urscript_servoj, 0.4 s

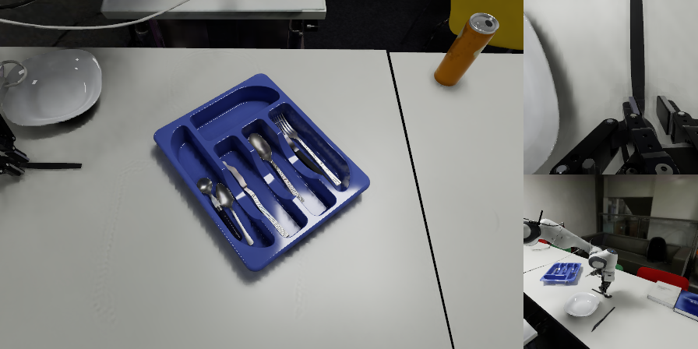R joints -17 61 -24 -71 35 119 40, 615 -371 21, 0 18 -98, 100 0 0, 23. Camera 937 108 610, -45 1 -89, 1 100 1
servoj([-0.2971, 1.0568, -0.4212, -1.2432, 0.6105, 2.0710, 0.6976])
rq_move(186)

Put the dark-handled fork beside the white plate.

servoj([-0.2575, 0.9564, -0.4445, -1.3223, 0.5918, 2.0478, 0.7178])
rq_move(194)
